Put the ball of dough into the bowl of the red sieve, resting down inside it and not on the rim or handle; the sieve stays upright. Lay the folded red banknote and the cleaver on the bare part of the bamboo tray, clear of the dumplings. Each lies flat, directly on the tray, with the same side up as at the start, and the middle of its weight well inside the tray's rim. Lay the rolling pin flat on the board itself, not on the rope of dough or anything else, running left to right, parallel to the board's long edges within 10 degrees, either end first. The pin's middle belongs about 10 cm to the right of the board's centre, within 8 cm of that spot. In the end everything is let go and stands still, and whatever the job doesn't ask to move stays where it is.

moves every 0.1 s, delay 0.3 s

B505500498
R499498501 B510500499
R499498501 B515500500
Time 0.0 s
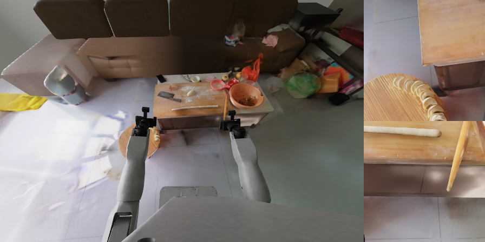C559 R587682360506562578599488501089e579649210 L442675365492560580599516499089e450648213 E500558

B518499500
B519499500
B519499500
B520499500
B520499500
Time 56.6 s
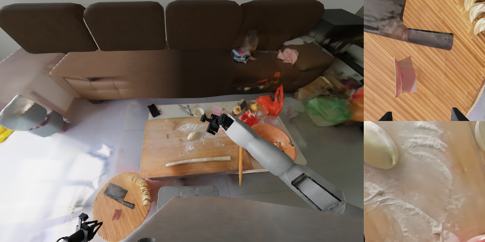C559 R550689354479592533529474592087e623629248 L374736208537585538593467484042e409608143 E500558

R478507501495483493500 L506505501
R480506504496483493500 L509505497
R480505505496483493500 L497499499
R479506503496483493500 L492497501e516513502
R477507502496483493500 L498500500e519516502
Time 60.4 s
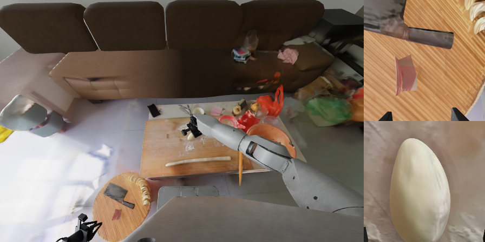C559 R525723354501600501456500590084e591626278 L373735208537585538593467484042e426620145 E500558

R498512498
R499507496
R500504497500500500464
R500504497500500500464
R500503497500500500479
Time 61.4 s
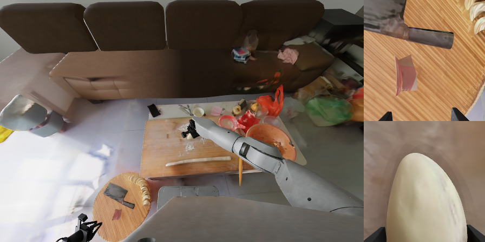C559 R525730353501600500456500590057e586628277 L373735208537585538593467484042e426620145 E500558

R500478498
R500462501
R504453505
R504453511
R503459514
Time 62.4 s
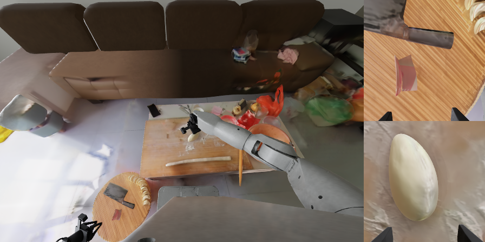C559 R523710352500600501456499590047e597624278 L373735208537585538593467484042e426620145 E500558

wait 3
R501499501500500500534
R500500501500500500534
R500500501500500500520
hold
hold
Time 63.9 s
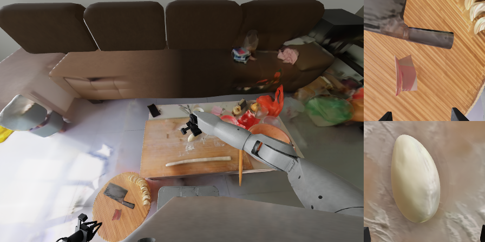C559 R524714351501600501449499586080e596624278 L373735208537585538593467484043e426620145 E500558

R496529496
R496524498
R497514499
R498506498
R498502498500499500466
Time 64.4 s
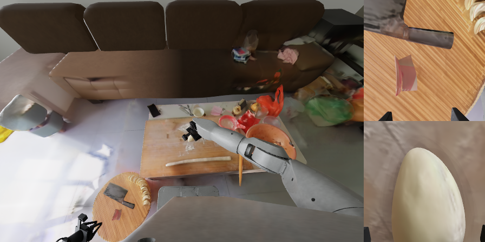C559 R525728349501600500445500583080e591627276 L373735208537585538593467484043e426620145 E500558

R499502499500499500466
R499502499500499500480
R499502499500500501489
R499501499500500501490
R500501499500500500490
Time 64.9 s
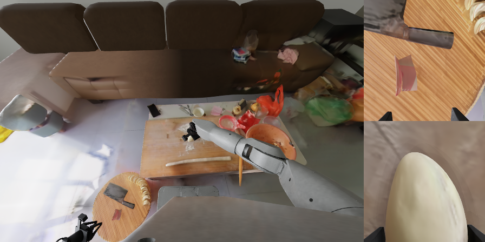C559 R525731349501600501445500583058e589628276 L373735208537585538593467484043e426620145 E500558

R499502499500500500490
R500489499
R501477499
R499461502
R504453506
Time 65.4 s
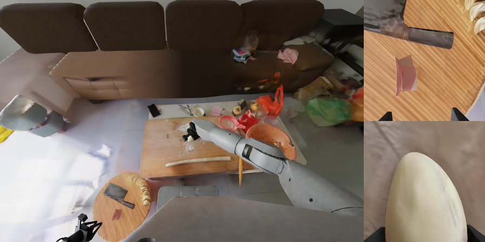C559 R525730349501600501444500583057e590627276 L373735208537585538593467484043e426620145 E500558

R505454511
R504460513
R503478509
R501492505
R501498504
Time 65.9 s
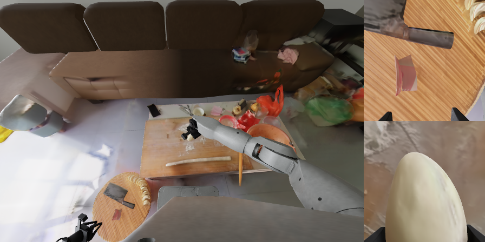C559 R524712347501600500444500583056e598624276 L373735208537585538593467484043e426620145 E500558

R501498504
R501498504
R500498503
R500498504
R500498503
R500499503
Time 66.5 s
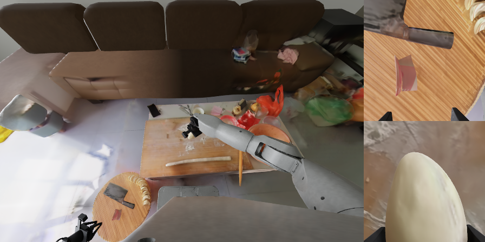C559 R525711347501600500444501583056e600623277 L373735208537585538593467484043e426620145 E500558

hold
hold
hold
hold
R514499506501502500490
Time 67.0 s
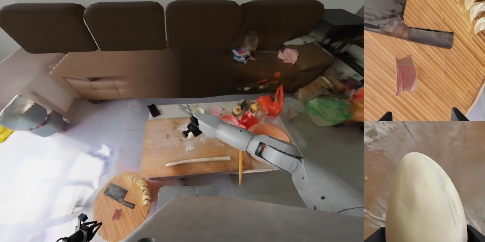C559 R525710348501600500444500583056e601623277 L373735208537585538593467484043e426620145 E500558

R528498511502505500490
R526500509501505500490
R531502508501505499490
R531502508501505499490
R534501510502506500490
R524501506502504500490
R528503506501505500490
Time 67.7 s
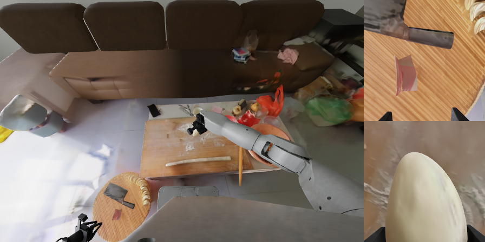C559 R536709353501600502450499587056e606621276 L373735208537585538593467484043e426620145 E500558

R530502507501506500490
R535501510502507500490
R526503505501504499490
R529503506501505499490
R531502508502506500490
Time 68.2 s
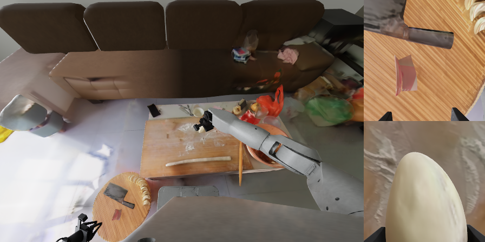C559 R550707359500600506460494591056e613619274 L373735208537585538593467484043e426620145 E500558

R535501511503507500490
R527503506501504500490
R529503506501504500490
R531503508501506500490
R535501510502507500490
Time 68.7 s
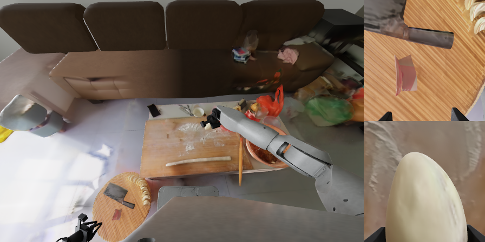C559 R562706364501599510468491594056e618617273 L373735208537585538593467484043e426620145 E500558

R526502506501504499490
R529503506501504499490
R531502508501505500490
R535500512502507500490
R527501508502505500490
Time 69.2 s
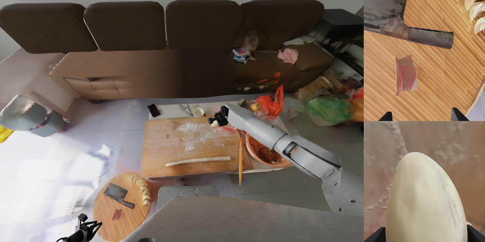C559 R577705369503599512477489597056e622616271 L373735208537585538593467484043e426620145 E500558

R528502507502504500490
R528501507501505500490
R528501508501505500490
R525502507501504499490
R516501505
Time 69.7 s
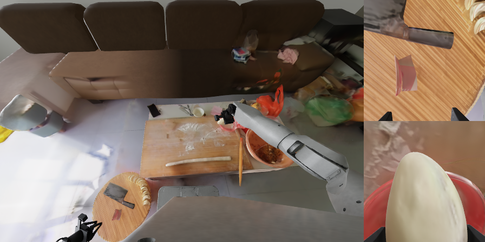C559 R591704375503599515487485598056e625614271 L373735208537585538593467484043e426620145 E500558

R512500505501502500490
R510499506
R510499505501502500490
R510500504
R509500503501501500490
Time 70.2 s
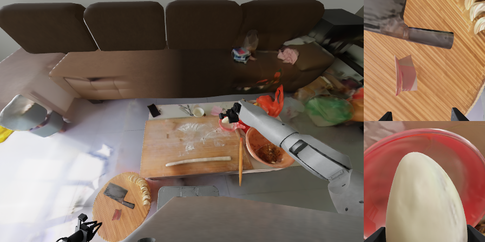C559 R599704377505599516492484598056e626613271 L373735208537585538593467484043e426620145 E500558

R509500503
R509500503501501500490
R509500503
R506501502
R503500502
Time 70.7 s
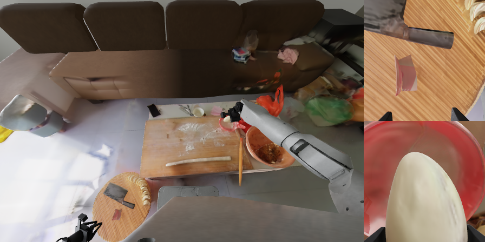C559 R603704379505598517494483598056e626613271 L373735208537585538593467484043e426620145 E500558

hold
hold
hold
hold
R500514501
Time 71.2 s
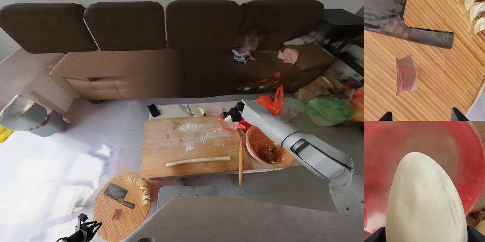C559 R605704379505598517495483598056e626613271 L373735208537585538593467484043e426620145 E500558

R499528500
R499538497
R493538495
R492533495
R494527496
R497522496
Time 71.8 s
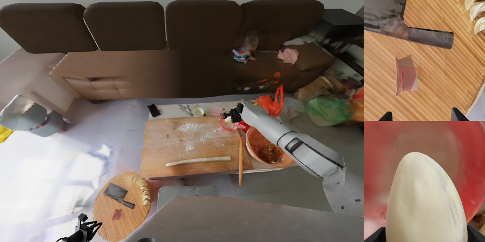C559 R607713381505598519496481598056e621615273 L373735208537585538593467484043e426620145 E500558

R498519495
R498515497
R498513497
R499511497
R498510498
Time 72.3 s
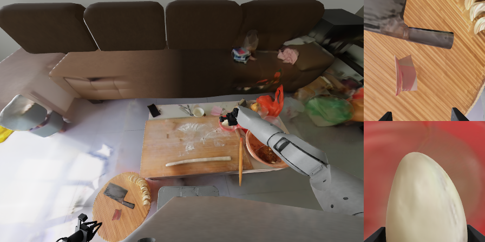C559 R605722380504598518495482598056e614618275 L373735208537585538593467484043e426620145 E500558

R497510499
R496510499
R496508499
R498506499
R499504499
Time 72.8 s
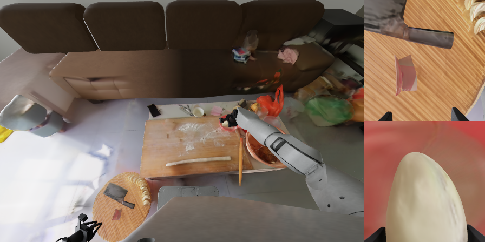C559 R605726380504598518495482598056e612619276 L373735208537585538593467484043e426620145 E500558

R500503499
R500503498
R500502499
R499502499
R499502499
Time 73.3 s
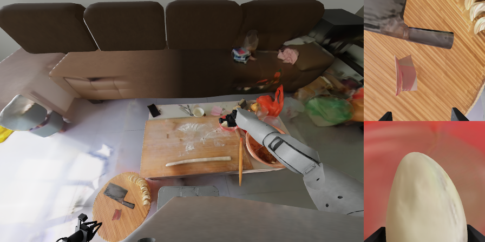C559 R605727380505598518495483598056e610619276 L373735208537585538593467484043e426620145 E500558

R500502499
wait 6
R500501499500501500516
R500501500500501500516
R500502499500501500511
hold
hold
hold
hold
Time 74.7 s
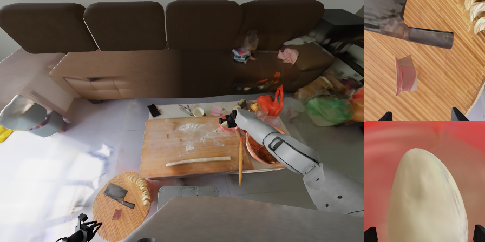C559 R605727380505598518495483598070e610619276 L373735208537585538593467484043e426620145 E500558

R500486500
R500470500
R502453499
R511445496501502500500
R513459484503510502500
R510476472504515504500
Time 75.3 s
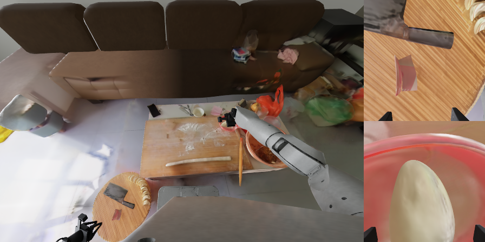C559 R601717380504598518495482598070e617618272 L373735208537585538593467484043e426620145 E500558

R505500469500509503500
R504512462499510503496
R500506465502515505500
R499502461503517506495
R506506457502518505500
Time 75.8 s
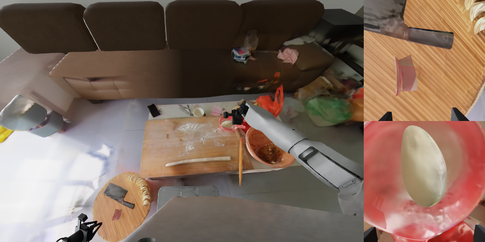C559 R606704372504597522516478596069e633615260 L373735208537585538593467484043e426620145 E500558

R508508456502518505500
R504508455502517506500
R501507454502518507495e504515449
R501507452502520507495e500517445
R501507449503522507495e496519439
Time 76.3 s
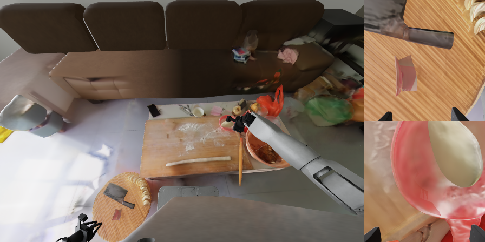C559 R606702358501596529544474586065e639618245 L373735208537585538593467484043e426620145 E500558

R501507445503524508500e490522433
R499507440503525509500e483524426
R499507436503527510500e475527420
R501507432504530510495e469527414
R503506429504532510495e481514416
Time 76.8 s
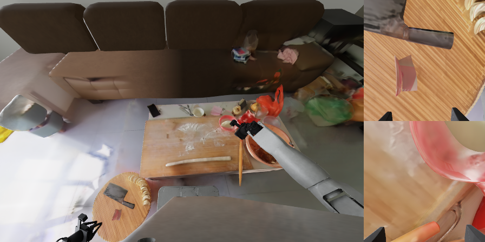C559 R608702344501594534567474570058e639623225 L373735208537585538593467484043e426620146 E500558

R504506425504534511500e485507415
R505506421504534511500e477508411
R507504421504535511500e466510408
R506504421504535511500e455512407
R504504419504536512494e446511406
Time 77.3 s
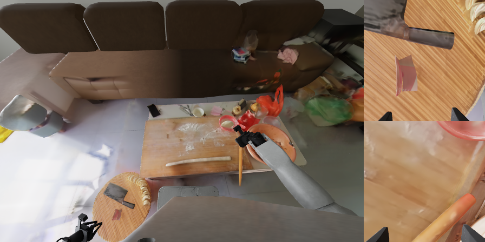C559 R610704329501591540585478548053e637631205 L376737205536585539593467485043e430622144 E500558

R504504419504536512494e439509407
R505504420504536512494e435506410
R505503423504535511500e433502416
R503503439502526509500e452498437
R502510449502523508500e458497451
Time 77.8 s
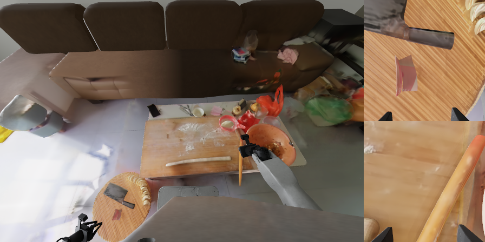C559 R612704313505589545597485519046e626633184 L376738205536585539593467485043e430622144 E500558

R501515463502518506500e468498466
R499515477502513505500
R499512493501507503500
R502510501501503501500e507501503
R502508506e516500506
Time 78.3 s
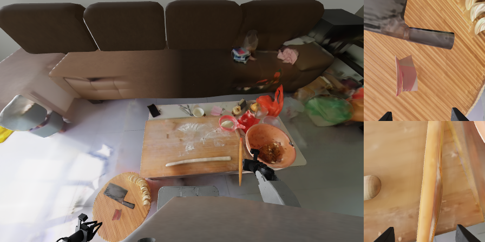C559 R613709291511588546598498480044e609633162 L376738205536585539593467485043e430622144 E500558

R504506506
R504505505
R502505505501501500500
R501505504e512500506
R500505504e515499506
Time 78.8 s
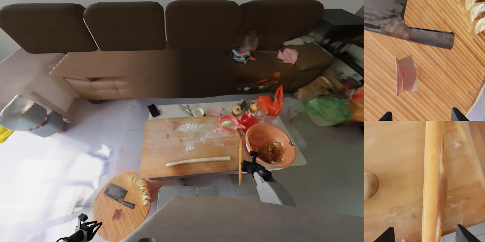C559 R615713291512588546597499478044e610633162 L376738205536585539593467485043e430622144 E500558

R501502503
R506498504
R502497504
R501498503
R501498502
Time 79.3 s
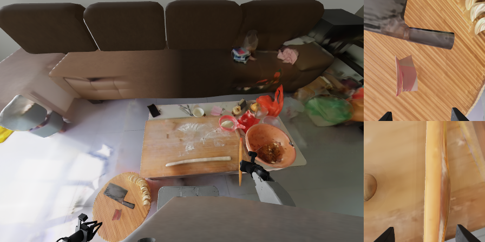C559 R614716292511588546597500477044e612633164 L376738205536585539593467485043e430622144 E500558

hold
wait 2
R506512504499503501500
R511525508499505501500
R511532514500504500500
R506531517
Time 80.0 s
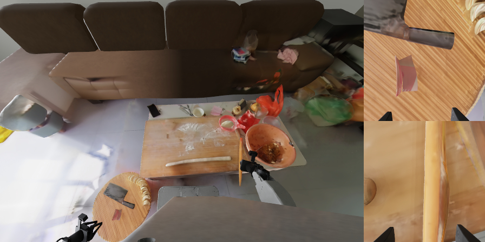C559 R615717293512588546597499476044e612634166 L376738205536585539593467485043e430622144 E500558

R501524513
R503517511
R502514509
R500508506
R499502502
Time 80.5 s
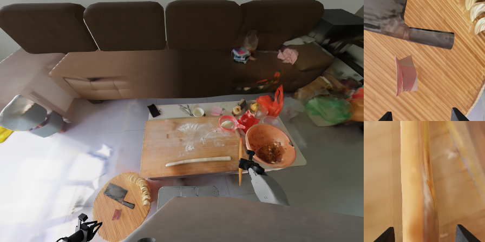C559 R620730298514588545596499472044e611638174 L376738205536585539593467485043e430622144 E500558

R499500500500501500460
R498500500500501500460
R498500500500500501471e504498501
R498499500500500501472e505497501
R499499500500500500472
